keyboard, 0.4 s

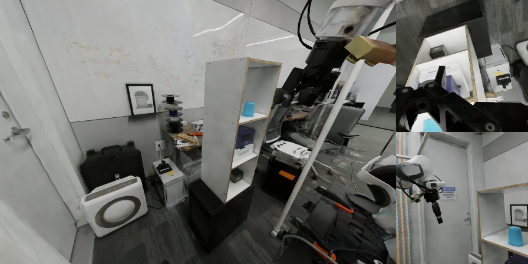R 306 77 388, -7 97 22, -96 -1 -26, 88. Camera 218, 1 40 92, 100 -3 0

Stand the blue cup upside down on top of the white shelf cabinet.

> d13 f7 w43 i5 j3
